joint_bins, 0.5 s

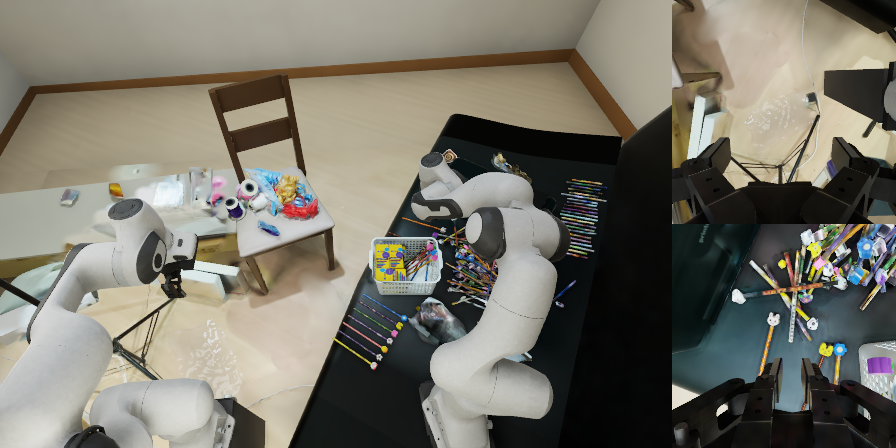R joints -23 40 21 -102 -41 136 84, 656 -455 182, 3 -24 -97, -96 26 -10, 18. L joints 0 -40 0 -154 -1 113 46, 327 368 432, -2 -1 -100, -100 1 2, 85. Camera -155 -43 1369, 56 -2 -83, -7 -100 -3

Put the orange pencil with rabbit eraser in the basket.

73 206 162 178 192 162 69 53 128 128 128 128 128 128 128 255
